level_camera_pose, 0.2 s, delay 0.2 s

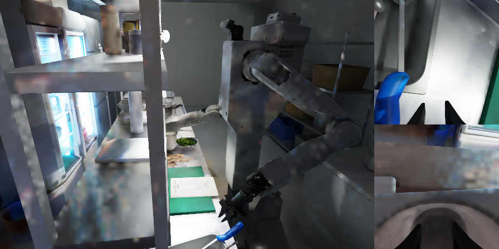R -376 760 1652, -78 63 -4, -11 -8 99, 30. L 150 708 770, -61 79 3, -46 -38 80, 19. Camera 856, 0 34 94, 100 0 0
R406690663422563496489492599030 L537677442439579503454462580019

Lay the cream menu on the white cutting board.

R407685663415552495488491599070 L541678456431572508454448573020
